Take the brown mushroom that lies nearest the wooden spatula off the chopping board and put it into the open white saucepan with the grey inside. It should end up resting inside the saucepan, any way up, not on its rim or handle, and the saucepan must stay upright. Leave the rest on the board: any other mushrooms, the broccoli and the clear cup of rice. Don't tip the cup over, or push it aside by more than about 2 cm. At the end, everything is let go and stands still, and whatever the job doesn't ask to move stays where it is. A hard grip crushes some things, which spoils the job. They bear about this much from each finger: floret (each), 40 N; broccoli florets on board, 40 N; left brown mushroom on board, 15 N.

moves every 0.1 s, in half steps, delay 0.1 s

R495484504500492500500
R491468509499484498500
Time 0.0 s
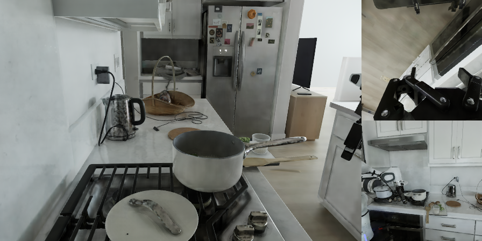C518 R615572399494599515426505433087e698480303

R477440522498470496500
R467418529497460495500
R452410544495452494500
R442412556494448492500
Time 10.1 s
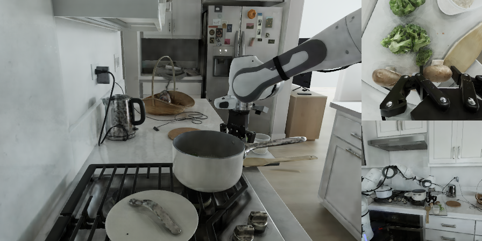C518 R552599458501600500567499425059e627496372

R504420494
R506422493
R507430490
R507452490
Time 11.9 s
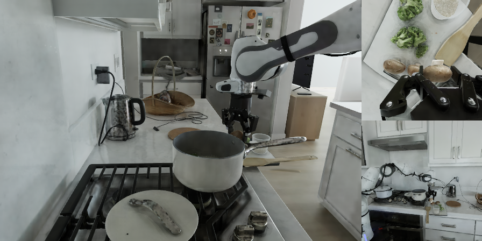C518 R553585457501600500567499425059e630492370

R496502502
R496500502
R497500504
R497500504
R498500505
R498500505
R497492504501506502500
R497484504501512502500
R496468500501520502500
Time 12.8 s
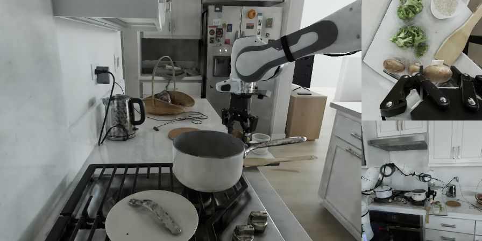C518 R553585457501600500566499425059e630492369

R494454496501526502500
R491438486498534501500
R488428479497540499500
R484420466496546497500
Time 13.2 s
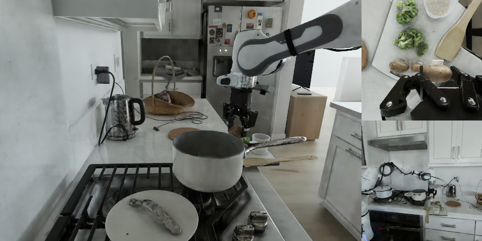C518 R552579457499600501555501416059e632490368

R480418457496550497500
R475422446496552497500
R473428442496554497500
R470438437497554495500
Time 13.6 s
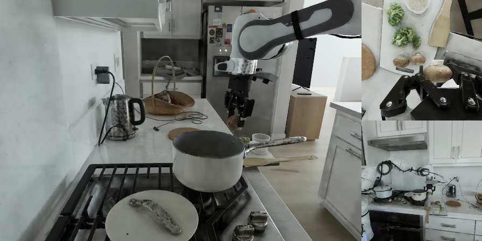C518 R548567451498600501532501405059e633487364

R469444433497556495500
R466454428497556495500
R465462426497556495500
R466472423497556495500
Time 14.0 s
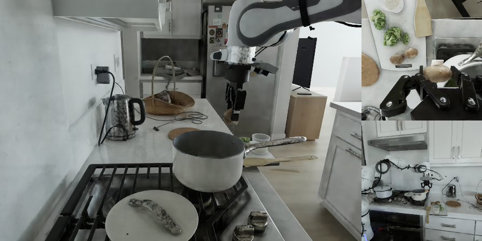C518 R542559440498600501504501400059e633485360

R465480421497554495500
R467490420497554495500
R468498418497556495500
R471510419497556495500
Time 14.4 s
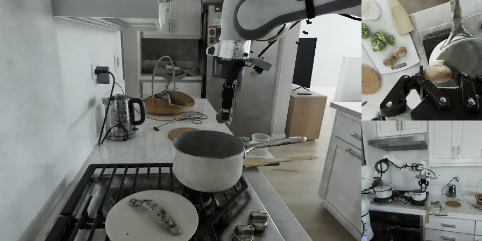C518 R535556429498600501476500403059e632484356

R473520418497556495500
R473532424500554496500
R473540429500554496500
R473554438501538497500
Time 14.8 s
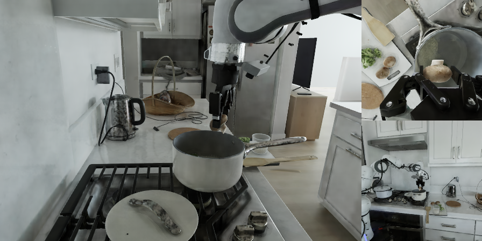C518 R529558416499600499449499414059e631483352

R476564443502522499500
R480576458502510499500
R485584467
R491586480
